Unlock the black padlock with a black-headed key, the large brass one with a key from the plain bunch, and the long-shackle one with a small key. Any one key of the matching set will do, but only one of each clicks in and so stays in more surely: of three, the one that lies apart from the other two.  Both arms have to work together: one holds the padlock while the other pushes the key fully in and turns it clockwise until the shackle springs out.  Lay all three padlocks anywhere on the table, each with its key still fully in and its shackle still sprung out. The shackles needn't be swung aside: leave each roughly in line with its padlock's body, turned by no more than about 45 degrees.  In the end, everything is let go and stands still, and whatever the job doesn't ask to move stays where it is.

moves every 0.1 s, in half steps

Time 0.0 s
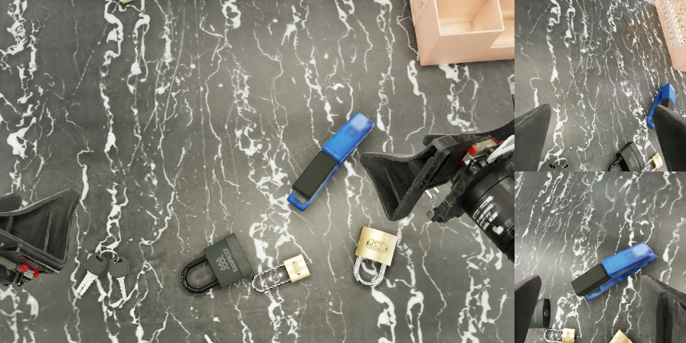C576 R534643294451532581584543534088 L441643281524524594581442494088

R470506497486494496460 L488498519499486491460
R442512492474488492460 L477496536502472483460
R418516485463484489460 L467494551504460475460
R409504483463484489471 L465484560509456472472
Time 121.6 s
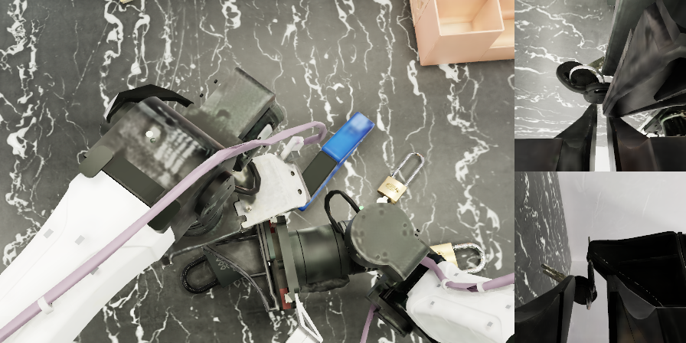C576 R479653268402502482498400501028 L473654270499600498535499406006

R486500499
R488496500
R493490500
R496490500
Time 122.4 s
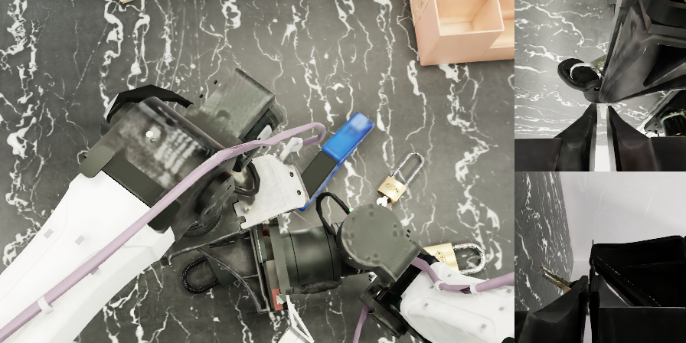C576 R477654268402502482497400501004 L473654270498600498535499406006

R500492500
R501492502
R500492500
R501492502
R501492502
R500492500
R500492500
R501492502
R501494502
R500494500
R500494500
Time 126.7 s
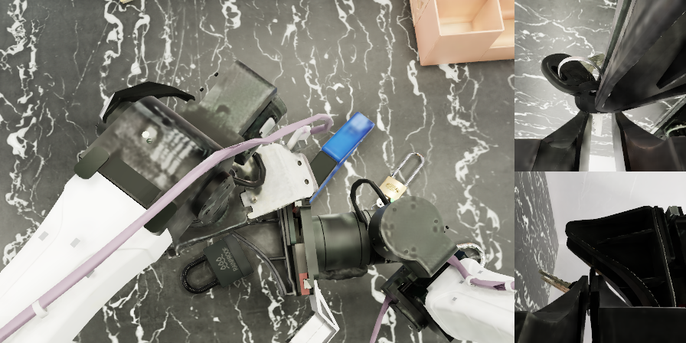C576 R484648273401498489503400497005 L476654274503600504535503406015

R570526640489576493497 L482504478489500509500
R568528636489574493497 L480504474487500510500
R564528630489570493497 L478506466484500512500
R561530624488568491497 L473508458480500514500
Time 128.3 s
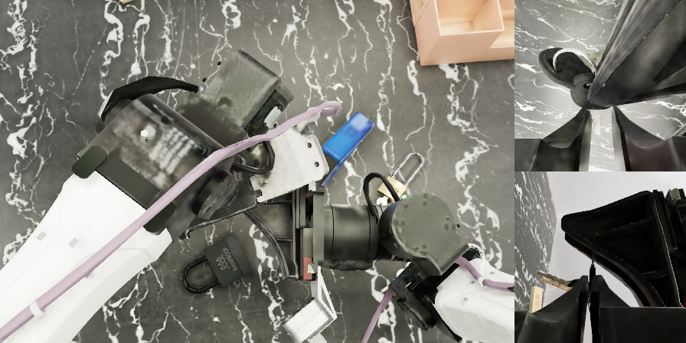C576 R487646280400497503503400497005 L479653280508599514535510407015

R581532636489576493497 L457512430467498519500
R580532634489576493497 L456512428467498519500
R579532632489574493497 L456512428465498520500
R579532632489574493497 L456512428465498520500
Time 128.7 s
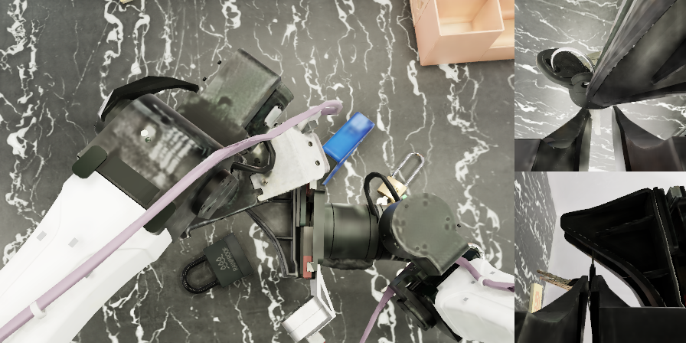C576 R488646281400497504503400497005 L479653280508599514535511407015

R580532629489574493497 L455512427465498520500
R580532629489572493497 L455512427465498520500
R580532629489572493497 L455512427465498520500
R580532629489572493497 L455512427465498520500
R580532629489572493497 L455512427465498520500
R580532629489572493497 L455512427465498520500
R500500500500500500497 L500500500500500500500
hold
R503500505
R505502509
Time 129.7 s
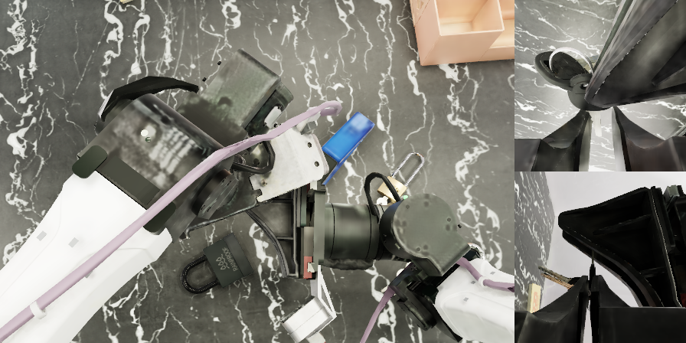C576 R488646280400497503503400496005 L479653280507599514535510407015

R504504511
R504506511497506499497
R504506511497506499497
R504506511497506499497
R504508511496506498497
R504508511496506498497
R504508511496506498497 L503500501502500499518
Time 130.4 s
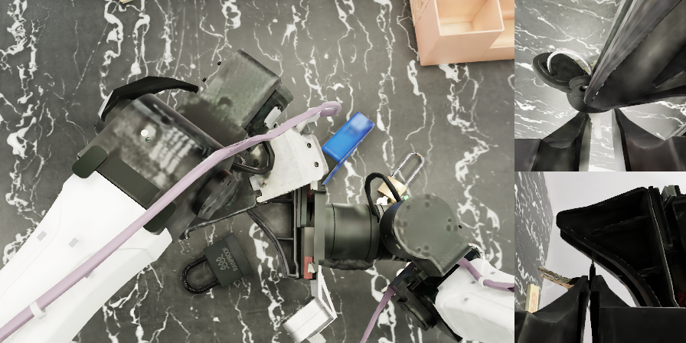C576 R488645281400496504504400496005 L479653279507599513535510407017

R504508511496506498497 L501500502502500499518
R504508507 L501500502502500499513
R501508497 L500500504
R500510496
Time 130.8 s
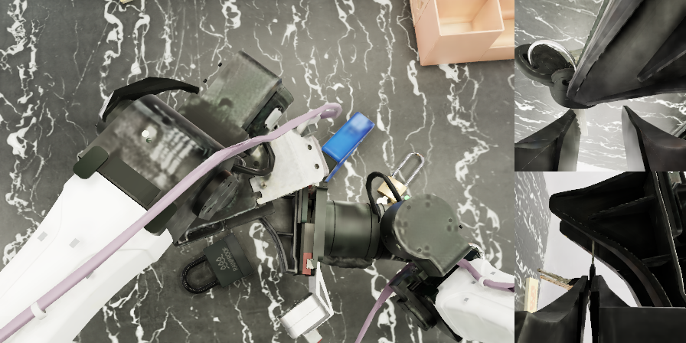C576 R488645282400496507504400495005 L479653279507599513534509407032

R501510497 L500500504
R501510497
R513510502 L493500500502500499508
R525510507 L484500496500500500508
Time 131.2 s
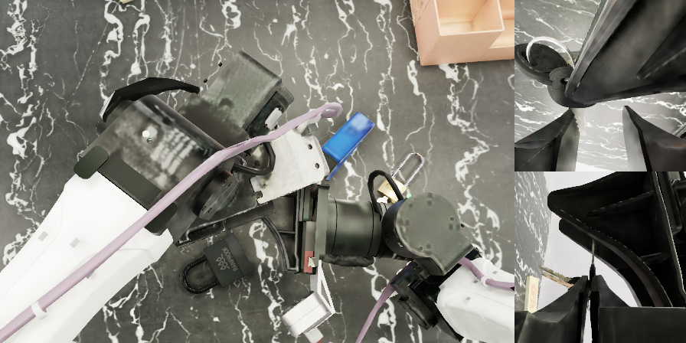C576 R489645283400496508504400496005 L479654279507599513534509407037

R540508509 L477498492500500500516
R546508508 L473490493502500499511
R553508508 L474484492503500498534
R550510503497492499497 L476482495503500498527
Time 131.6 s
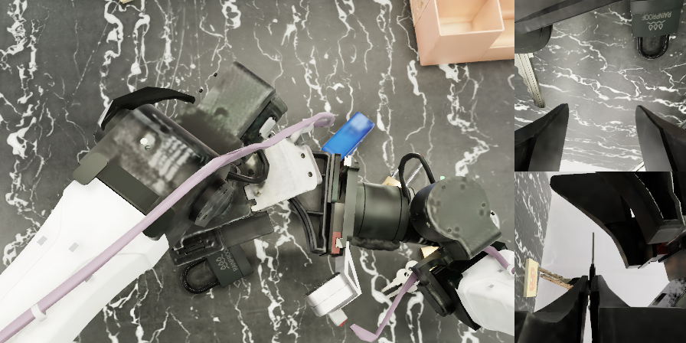C576 R497645288401496511503400496005 L477655277506599511535509407066

R540512516496504500497 L484482500505500497519
R530508531496518500497 L488484503
R526508545496532500497 L489486504
R532508560494542501497 L490484506
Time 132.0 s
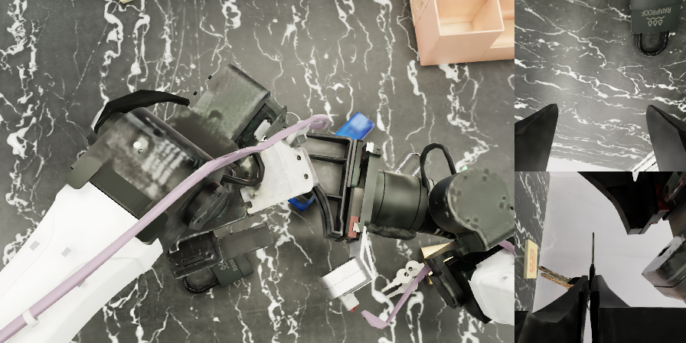C576 R502644294402496520504400495005 L476655277506599511535509407076

R543510570493550500497 L490484506
R550514575493554500497 L491484505
R555514574493556500497 L495490503
R558514572493556500497
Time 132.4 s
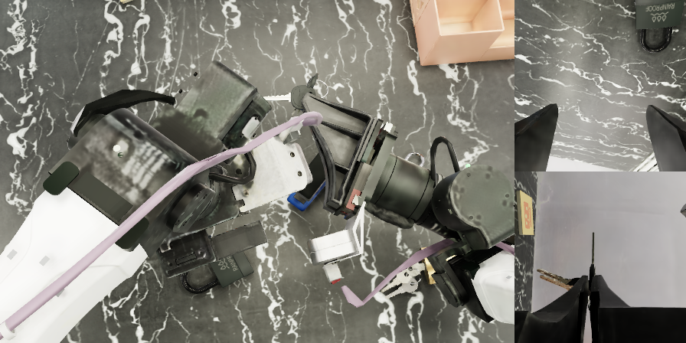C576 R509645304410496544503400497005 L475653277508599514535510407076

R564514569493556500497
R569512566493556500497 L501504502
R573510562495556499497 L501504502
R575506558497556499497 L501504502
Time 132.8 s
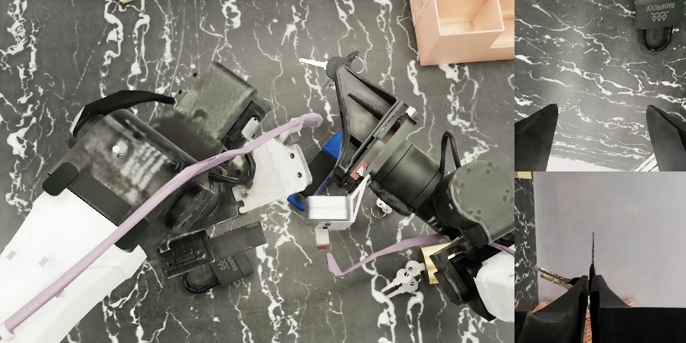C576 R519646314425498566502400499005 L475653277508599514534510407076

R580502553497556499497 L501504502
R582500549499556498497
R583498544499556498497
R585496539500556500497
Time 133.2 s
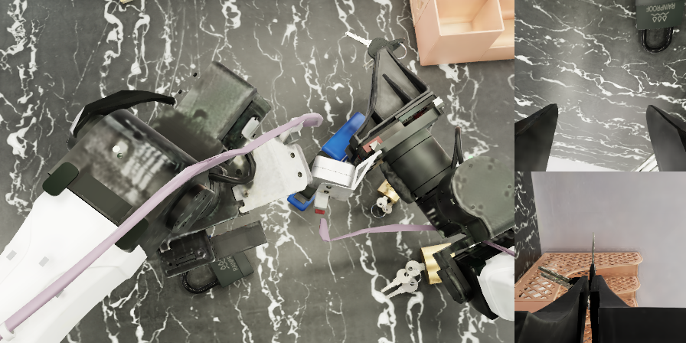C576 R530648320446501584501400502005 L475653277508599514534510407076

R586492533502554499497 L517526490497498495500
R586490529502554499497 L535548480496496489500
R563488521503540498497 L535546480496496489500
R560486516503540498497 L547544473497496483500
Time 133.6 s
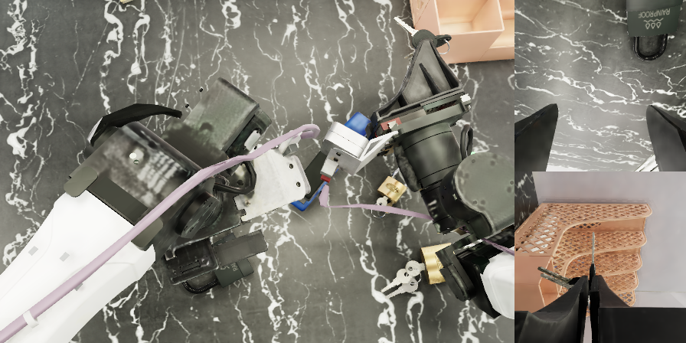C576 R542649324468503595500400503005 L476660275508599510536507407076

R563486512503540498497 L559540470500494477500
R553484511503534498497 L551532473500496479500
R553484508503534498497 L549532474500494479500
R549484504504532500497 L546526483502494480500
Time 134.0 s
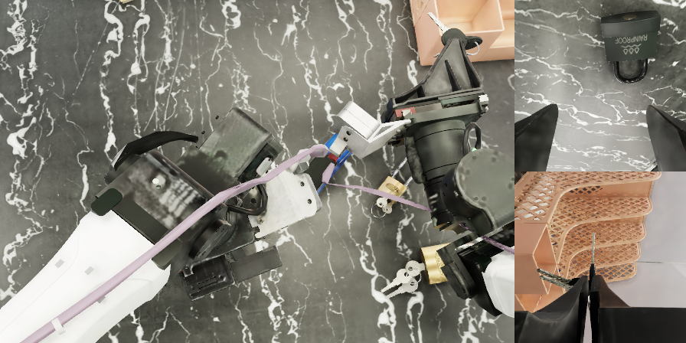C576 R551649324485504599500400504005 L480668271514599508537502407076

R546484503503530498497 L542530480501494481500
R537486504503524498497 L536522482501496486500
R532486502503522498497 L533514490502496487500
R527484503504518500497 L528510493503498489500
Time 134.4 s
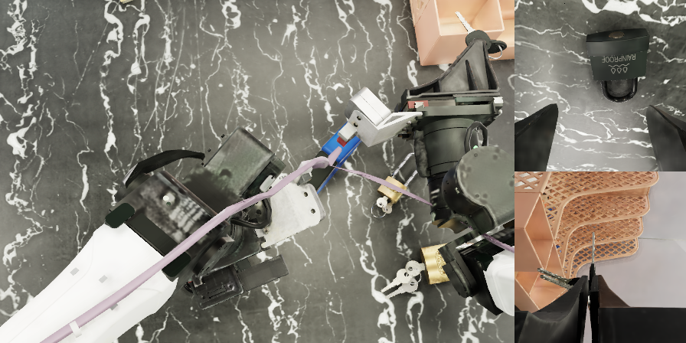C576 R557649324498504600499400504005 L483673269518598508539500408076

R523486500504516500497 L524510493503498489500
R522486501503514498497 L518512492502498492500
R519486501503514498497 L518510492500498493500
R517486502503514498497 L519506493502500492500
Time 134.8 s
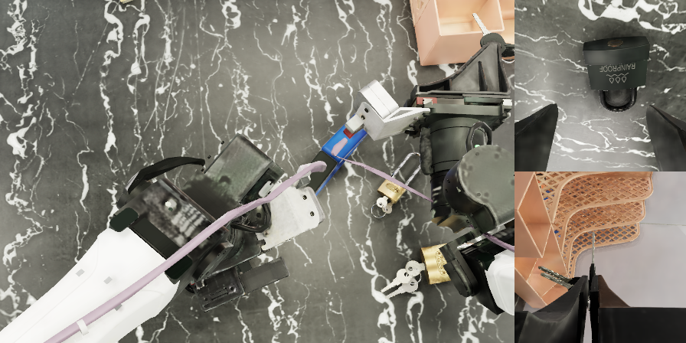C576 R561649323506504600499400504005 L483676269519598508539500408076

R515486503503512498497 L521508492500500493500
R511486503504510500497 L517508490501500495500
R505486504504506500497 L518502492
R499486505 L517498493
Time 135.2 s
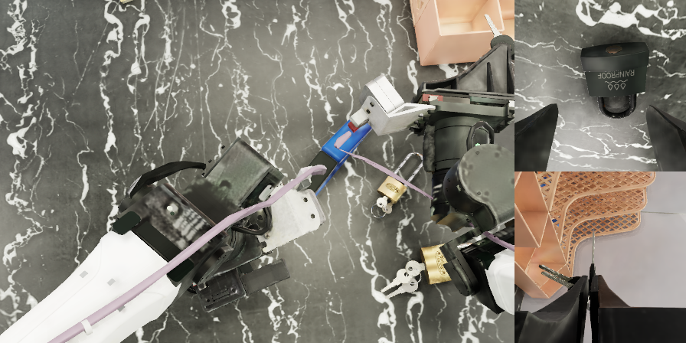C576 R564649323511504599499400504005 L484678268520598509539500408076

R494486506 L515494494
R494488506 L512494493
R492488507 L512494493
R491490505 L512494493
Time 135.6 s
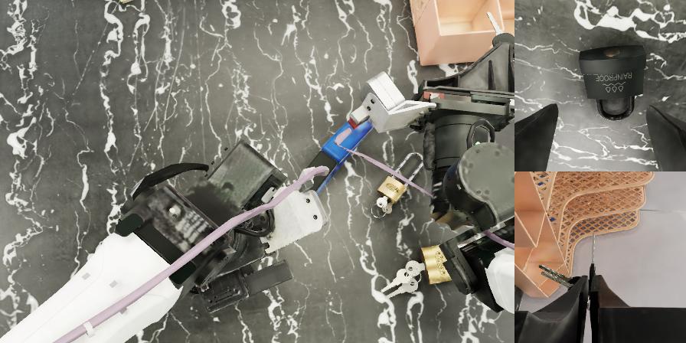C576 R564648323512503599500400503005 L485678268521597509539500408076

R493492504 L509496495
R494498501 L505496497
R496500500 L503496501
R496500500 L500496500
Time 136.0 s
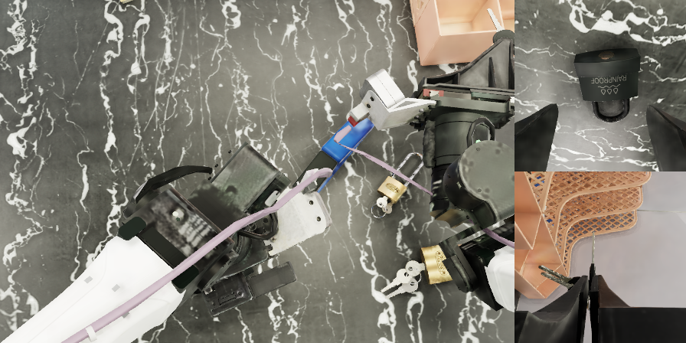C576 R563647324512503599499400503005 L486678267522597509539500408076

R496500500
R496500500
R496500500
hold
hold
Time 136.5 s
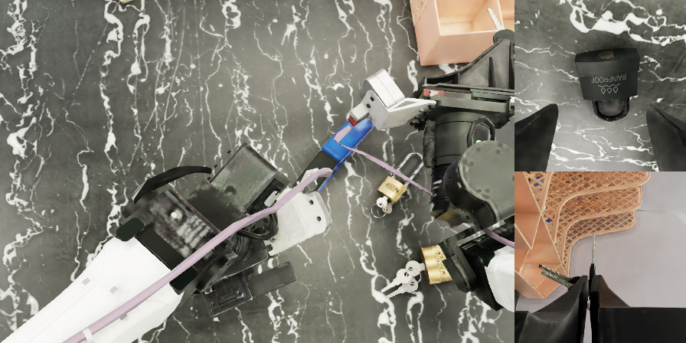C576 R563647324512502599499400503005 L486677267522597509539500408076

hold
hold
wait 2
L504508500498494501500
L509514499498490501500
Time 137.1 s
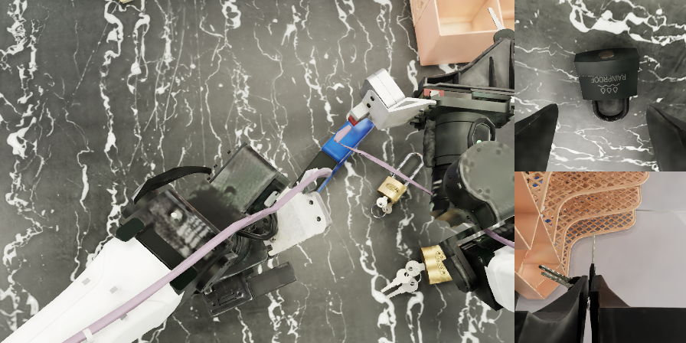C576 R563647324512502599499400502005 L486677267522597509540500408076

L513522499498486501500
L516528500498482501500
L510538501499486503500
L504544502499488505500
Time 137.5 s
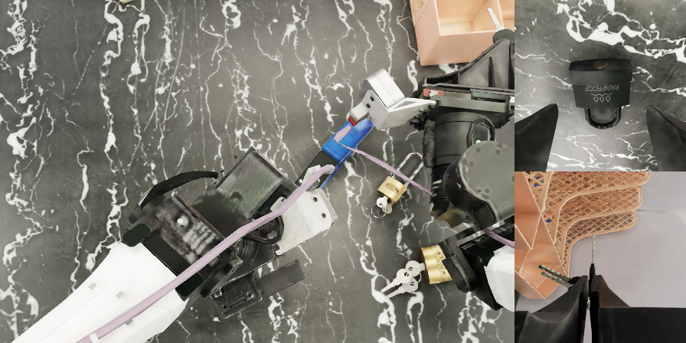C576 R563647324512502599499400502005 L488678267524596511545499411076

L498544504499492505500
L499542505500494507500
L499540505500496507500
L497540506500498507500
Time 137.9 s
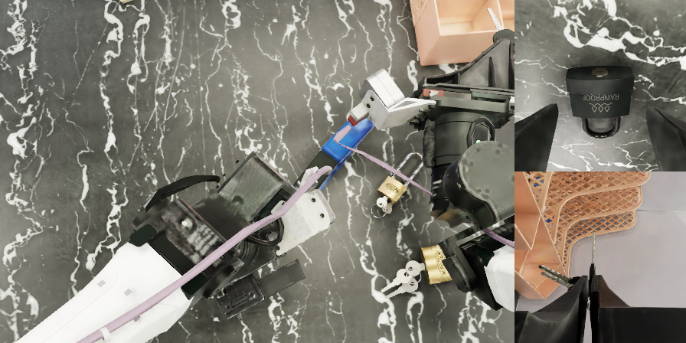C576 R563647324512502599499400502005 L489681267524596511547498412076

L496540505500498507500
L495536503500498507500
L496534505500498507500
L496530505500498507500
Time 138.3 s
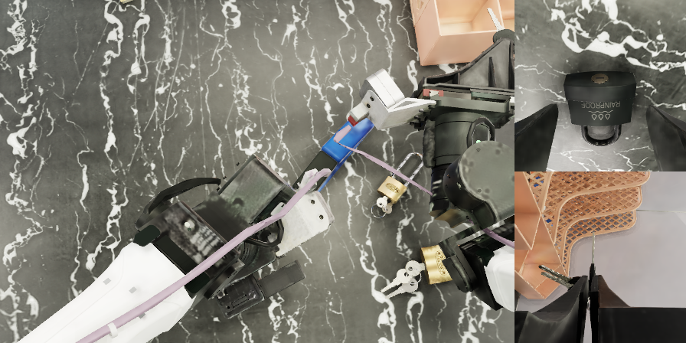C576 R563647324512502599499400502005 L489684267524596511547498412076

L496528505500498507500
L493526504500498507500
L493524504500498507500
L492524502498498508500
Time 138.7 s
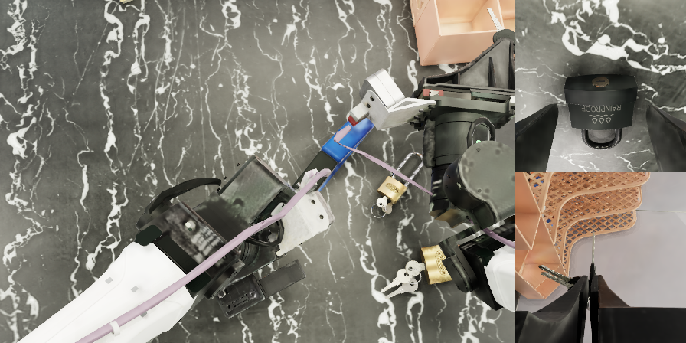C576 R563647324512502599499400502005 L489684267524596511547499412076

L492522502498498508500
L494520501500498507500
L497510502
hold
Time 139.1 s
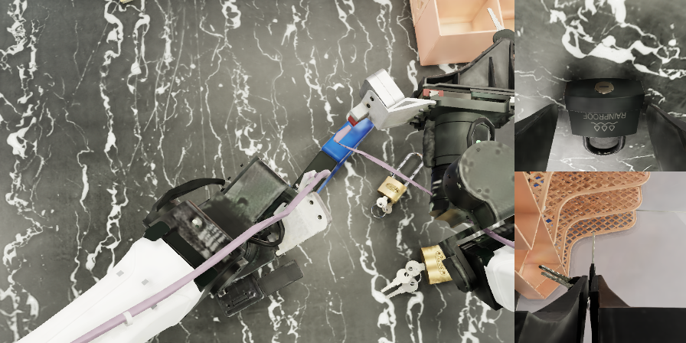C576 R563647324512502599499400502005 L488687267521597511547500412076

hold
L500498500500500500460
L500498500499500498460
L502498499499500498460
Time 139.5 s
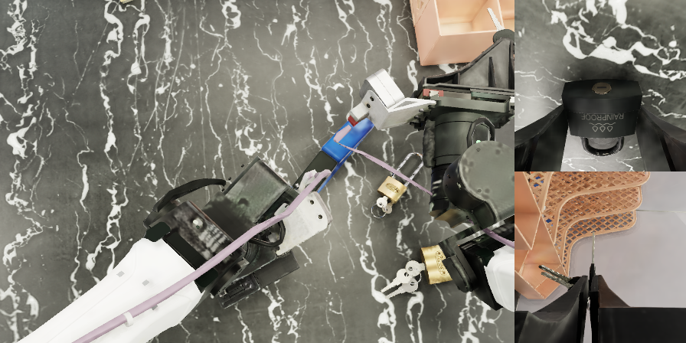C576 R563647324512502599499400502005 L488687267521597511548500412055

L500500500500500500460
L500500500500500500460
L500498500500500500460
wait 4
L499470503
L499440503500502500490
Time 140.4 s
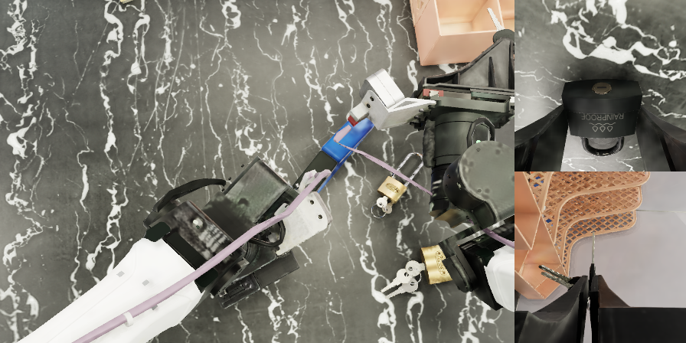C576 R563647324512502599499400502005 L488687267520597510548500412055

L500434504
L494412517502512499490
L485398525502520499490
L481404523502522499490
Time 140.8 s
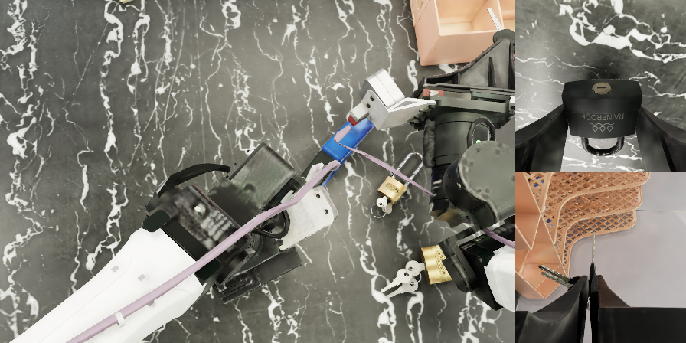C576 R563647324512502599499400502005 L488679269519598509544500410055

L467412531500534500490
L455426533499544503490
L445432537497554502490
L444438542498560501490
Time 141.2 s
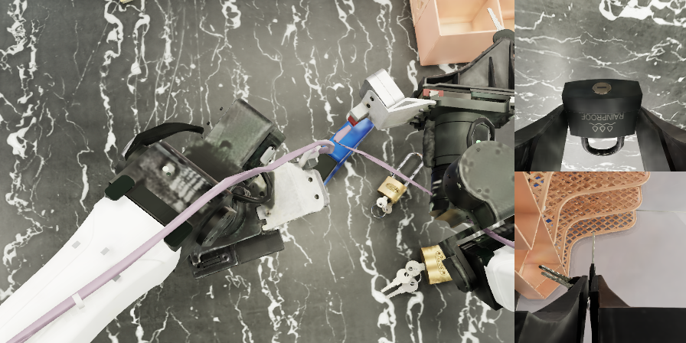C576 R563647324512502599499400502005 L482670275519598506529501404055

L444446539496564500490
L447456536493566500490
L449460532492568498490
L450460529493568495490
